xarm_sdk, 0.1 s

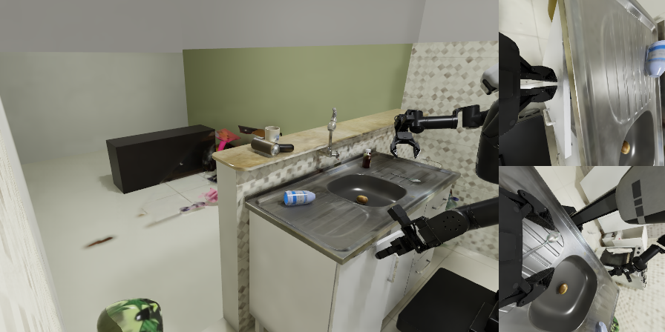R 422 -96 804, -50 55 -67, 74 67 0, 92. L 214 543 599, 62 -10 -78, -16 -99 -1, 7. Camera -187 1546 1346, 72 -60 -36, -64 -77 0
right.set_servo_cartesian([421.9, -95.5, 804.3, 180.0, -47.7, 132.4])
right.set_gripper_position(850)
left.set_servo_cartesian([213.5, 542.5, 598.7, -179.4, -38.6, -9.9])
left.set_gripper_position(68)

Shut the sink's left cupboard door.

right.set_servo_cartesian([421.8, -95.2, 804.2, 179.9, -47.8, 132.4])
right.set_gripper_position(848)
left.set_servo_cartesian([219.4, 541.3, 598.8, -179.8, -39.2, -8.7])
left.set_gripper_position(61)
